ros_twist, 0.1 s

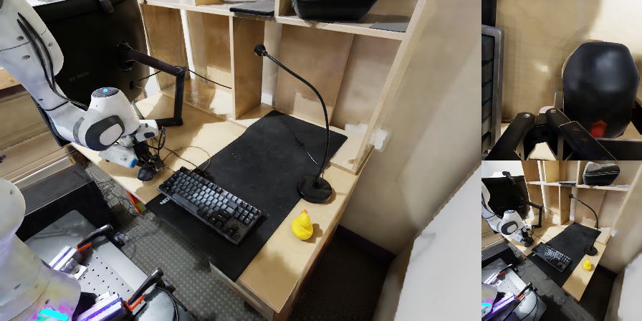R 443 197 25, 16 3 -99, -16 99 0, 67. Camera 104 -475 643, 61 44 -65, 58 -81 -1

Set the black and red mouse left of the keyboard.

twist: {linear: {x: 0.002, y: 0.000, z: -0.004}, angular: {x: -0.03, y: -0.03, z: -0.04}}
gripper: {position: 0.089}
